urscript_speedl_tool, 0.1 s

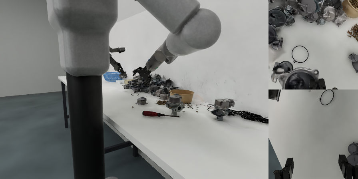R 30 119 913, -38 56 73, 74 66 -12, 72. L -74 104 1122, 70 70 -12, 27 -41 -87, 5. Camera 259, 0 19 98, 100 0 0

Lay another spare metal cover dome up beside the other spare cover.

speedl(in_tool([0.008, -0.016, -0.010, 0.21, 0.04, 0.17]), a=5) # right
rq_move(0) # right
speedl(in_tool([-0.014, 0.061, 0.000, -0.18, 0.09, -0.07]), a=5) # left
rq_move(255) # left
